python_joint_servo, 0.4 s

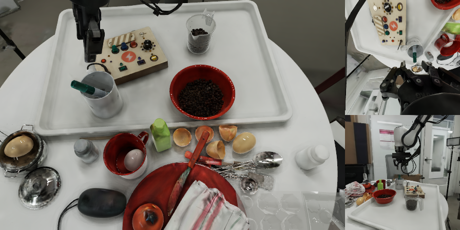R joints -13 38 -2 -101 -30 145 77, 664 -206 198, 8 -32 -94, 93 37 -4, 59. Camera 994 -33 546, -45 0 -89, 1 100 0
arm.servo_j([-0.220, 0.663, -0.027, -1.770, -0.521, 2.539, 1.342])
arm.gripper.move(0.059)

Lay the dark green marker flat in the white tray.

arm.servo_j([-0.203, 0.746, -0.058, -1.668, -0.532, 2.551, 1.396])
arm.gripper.move(0.060)
